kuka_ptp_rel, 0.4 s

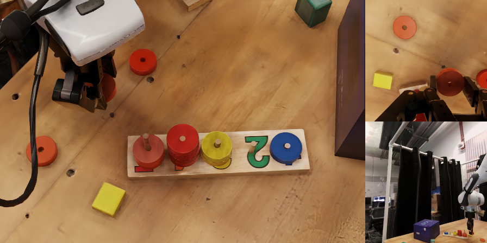R joints 2 4 -17 -135 4 141 -48, 496 -124 72, 3 3 -100, -50 87 1, 36. Camera 768 -289 581, -30 34 -89, 75 67 0

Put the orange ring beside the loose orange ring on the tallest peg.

PTP_REL {A1 -0.17, A2 5.68, A3 0.66, A4 7.82, A5 2.29, A6 -2.31, A7 -0.89}
GRIP(0.1)
